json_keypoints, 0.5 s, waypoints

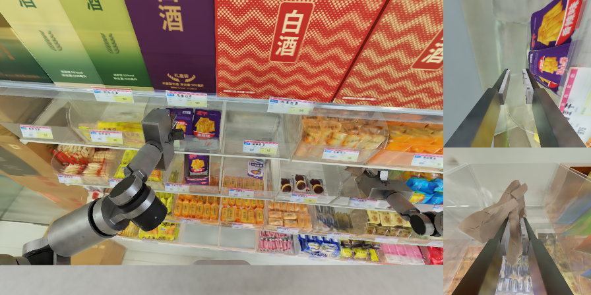R 522 -621 125, 88 -8 -47, -10 -100 -1, 12. L 532 145 433, 94 -14 -32, -32 3 -95, 17. Base. Camera 84 1 906, 59 0 -81, 0 -100 0
{"right": {"points": [417.0, -610.9, 182.1, 523.8, -605.0, 125.5, 520.7, -636.5, 125.3]}, "left": {"points": [419.5, 162.6, 471.1, 526.1, 145.9, 415.5, 537.7, 144.8, 450.3]}, "base": [0.0, 0.0, 0.000]}

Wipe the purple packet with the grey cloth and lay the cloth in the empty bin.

{"right": {"points": [443.5, -613.4, 145.8, 542.6, -612.1, 77.4, 540.8, -632.0, 77.3]}, "left": {"points": [312.7, 189.4, 440.3, 426.1, 156.7, 406.8, 429.6, 156.2, 457.3]}}
